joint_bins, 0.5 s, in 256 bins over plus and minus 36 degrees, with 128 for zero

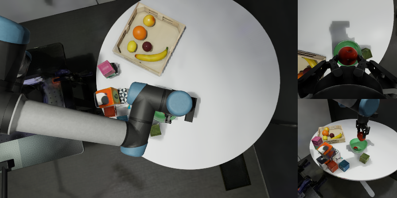R joints -207 -57 86 -119 -90 -2, 660 -191 165, 0 0 -100, -43 -90 0, 65. Camera 562 -201 990, 2 8 -100, 97 -22 0

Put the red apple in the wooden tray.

140 131 126 127 128 134 74
